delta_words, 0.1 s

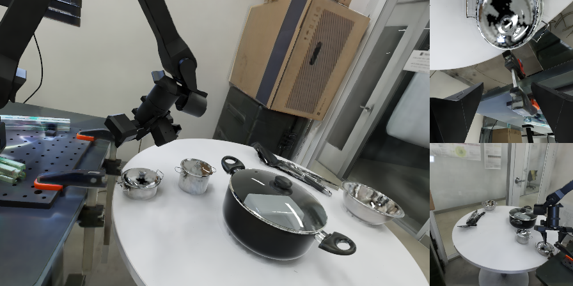R -154 266 553, -42 89 20, -41 1 -91, 68. Camera 391, 10 36 93, 96 -27 0

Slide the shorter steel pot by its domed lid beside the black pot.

R left 1 down 13 tipaway 0 close 1
